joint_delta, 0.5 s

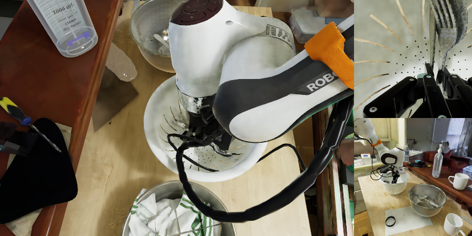R joints 3 9 5 -139 9 139 30, 445 84 52, -17 10 -98, 50 86 0, 15. Camera 465 303 579, 11 -44 -89, -97 -24 0

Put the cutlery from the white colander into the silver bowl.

R499395497522489366516485
